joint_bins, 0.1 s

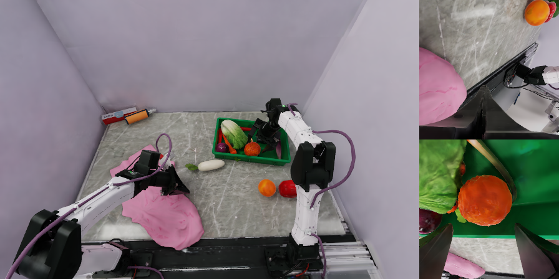R joints 3 128 114 -63 -9 34, 461 -245 91, 22 17 -96, -48 -84 -26, 83. L joints -22 80 45 -20 39 -45, 234 81 117, 19 -75 -64, 10 -63 77, 0. Camera -73 5 823, 62 -3 -79, -4 -100 1

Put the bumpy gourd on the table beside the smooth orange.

128 129 123 133 128 128 249 128 128 128 128 128 128 0
